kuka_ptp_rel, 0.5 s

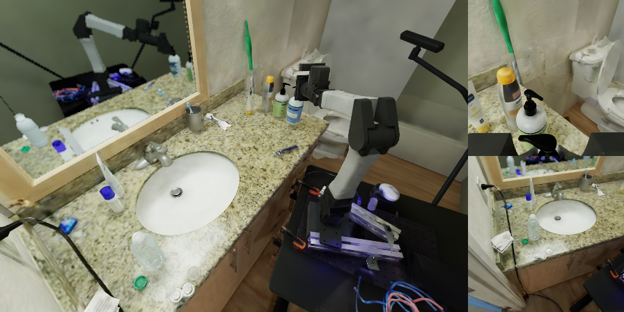R joints -67 90 69 5 0 0, 194 -452 176, 38 -88 -28, -92 -39 0, 22. Camera 224 480 671, 20 -68 -70, -96 -28 0

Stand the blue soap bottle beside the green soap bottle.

PTP_REL {A1 0.15, A2 2.24, A3 -2.12, A4 4.28, A5 0.17, A6 0.02}
GRIP(0.0)
